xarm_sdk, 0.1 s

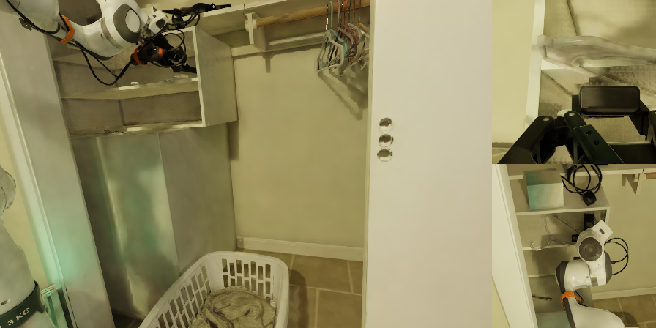R 633 298 1046, 81 26 -53, -31 95 -1, 50. Camera 79 -605 859, 68 70 -22, 71 -70 -8
arm.set_servo_cartesian([632.5, 297.8, 1046.5, -179.0, 58.1, -161.2])
arm.set_gripper_position(493)

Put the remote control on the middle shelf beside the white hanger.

arm.set_servo_cartesian([671.4, 325.5, 1050.3, -179.7, 58.0, -162.5])
arm.set_gripper_position(96)
